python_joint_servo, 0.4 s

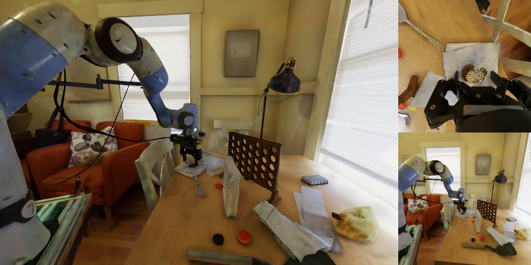R joints 28 42 2 -100 -4 142 3, 572 328 33, 0 -1 -100, -48 88 0, 88. Camera 305 -422 404, 38 90 -22, 92 -39 1
arm.servo_j([0.483, 0.740, 0.034, -1.750, -0.062, 2.474, 0.059])
arm.gripper.move(0.088)

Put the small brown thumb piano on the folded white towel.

arm.servo_j([0.481, 0.635, 0.039, -1.773, -0.056, 2.391, 0.056])
